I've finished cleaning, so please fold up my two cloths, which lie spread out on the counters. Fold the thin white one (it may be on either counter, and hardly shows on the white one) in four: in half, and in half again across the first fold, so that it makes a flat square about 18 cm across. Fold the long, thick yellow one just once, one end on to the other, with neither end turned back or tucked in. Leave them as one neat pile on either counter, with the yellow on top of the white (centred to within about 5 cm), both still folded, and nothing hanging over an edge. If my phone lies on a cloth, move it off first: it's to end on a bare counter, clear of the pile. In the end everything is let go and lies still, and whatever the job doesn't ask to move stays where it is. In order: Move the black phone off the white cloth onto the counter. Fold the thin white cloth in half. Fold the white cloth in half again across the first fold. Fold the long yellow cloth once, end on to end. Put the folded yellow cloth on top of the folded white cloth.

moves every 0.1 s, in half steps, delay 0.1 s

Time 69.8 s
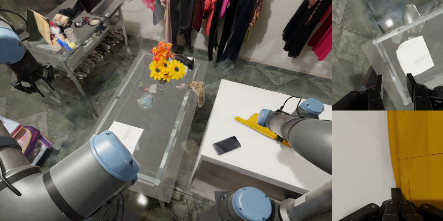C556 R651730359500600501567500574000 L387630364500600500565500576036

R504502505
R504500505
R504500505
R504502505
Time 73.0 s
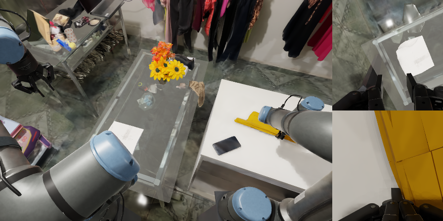C556 R655734365500600500567500574000 L387630364500600500565500576036

R504504505
R504502505
R504504505
R504504505
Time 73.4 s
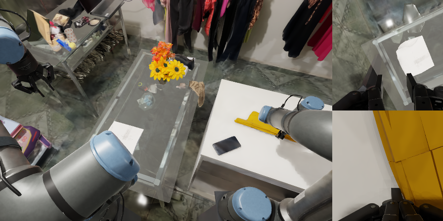C556 R656734365500600500567500574000 L387630364500600500565500576036

R504504505
R504502505
R504502505
R504502505
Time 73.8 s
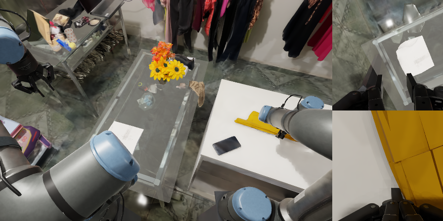C556 R656735366500600500567500574000 L387630364500600500565500576036

R505504505
R505504505
R504504505
R504502505
